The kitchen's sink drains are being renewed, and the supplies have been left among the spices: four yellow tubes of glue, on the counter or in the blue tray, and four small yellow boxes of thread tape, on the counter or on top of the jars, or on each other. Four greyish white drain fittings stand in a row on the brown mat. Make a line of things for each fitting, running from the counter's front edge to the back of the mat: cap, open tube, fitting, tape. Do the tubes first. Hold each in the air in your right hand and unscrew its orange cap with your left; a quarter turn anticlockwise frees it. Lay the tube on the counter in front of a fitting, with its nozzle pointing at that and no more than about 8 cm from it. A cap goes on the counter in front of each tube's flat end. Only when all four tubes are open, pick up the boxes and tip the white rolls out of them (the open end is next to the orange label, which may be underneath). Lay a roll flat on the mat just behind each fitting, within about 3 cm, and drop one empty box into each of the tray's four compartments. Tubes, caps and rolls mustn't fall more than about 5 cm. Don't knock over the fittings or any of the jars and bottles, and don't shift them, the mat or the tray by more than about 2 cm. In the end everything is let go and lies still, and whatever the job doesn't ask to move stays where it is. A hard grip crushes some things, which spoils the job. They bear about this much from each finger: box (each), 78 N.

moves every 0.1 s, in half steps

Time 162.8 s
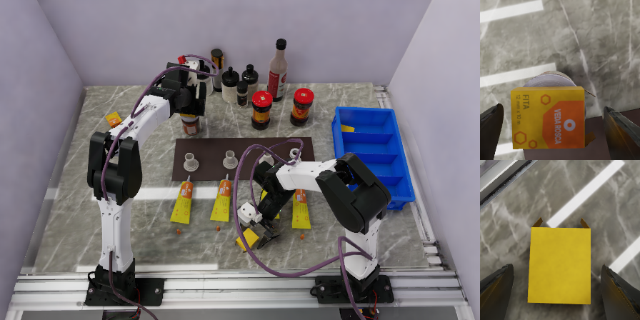C558 R507734330441551438427501569067 L459709434513571569598500482080

R498498504
R498498504
R498498501
hold
R498498501
R498498501
hold
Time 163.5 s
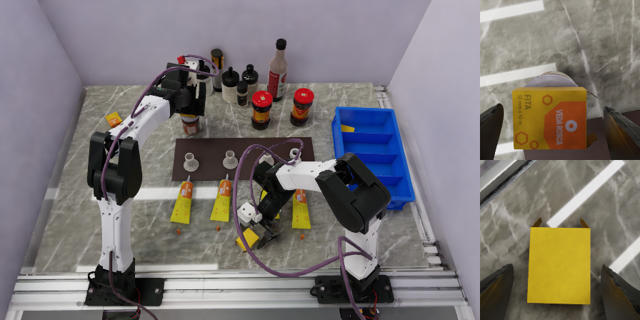C558 R507734330441551438428501569067 L459709435512571569599500483080

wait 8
R499498503503500501492 L500496500500500500492
R499498503503500501492 L500494500500500500492
R499498503503500501460 L500494500500500500460
R500498500500500500460 L500494500500500500460
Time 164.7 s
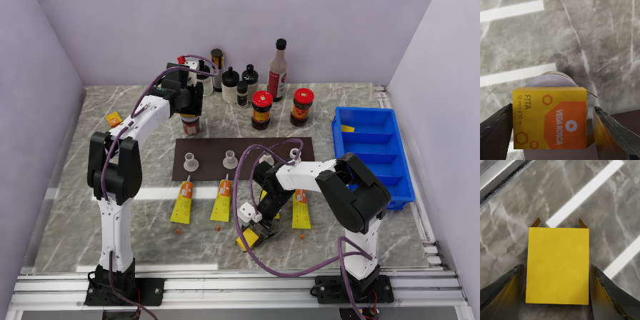C558 R507734330441551438428500569046 L459709435512571569599500483057

R500498500500500500460 L500494500500500500460
R500498500500500500460 L500494500500500500460
R500498500500500500460 L500494500500500500460
R500498500500500500460 L500494500500500500460
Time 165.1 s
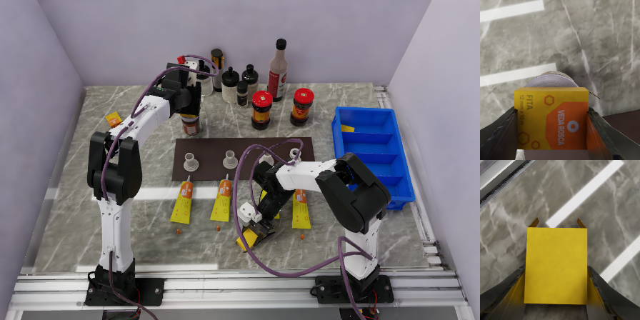C558 R507734330441551438428500569042 L459709434512571569599500483051

R503488498 L500488496497500499490
R504478495498500497490 L498484494
R506462494 L497470492496500500490
R507448493497500495490 L498458494496500500490
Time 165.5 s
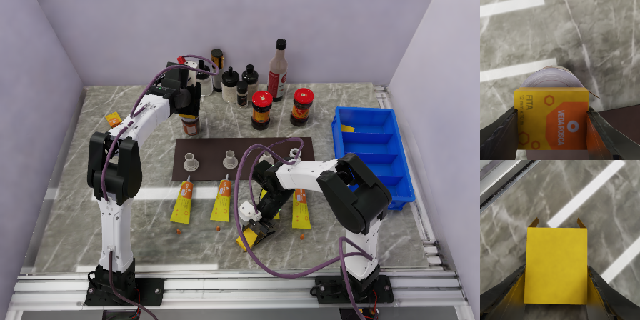C558 R506731330441551438428501569042 L458709433512573567599500483051

R512432500497502495490 L505442490500508500490
R518424505494506494490 L513438487503518498490
R526414533494514490490 L535454454508548497490
R535408559493522488490 L555452425515578498490
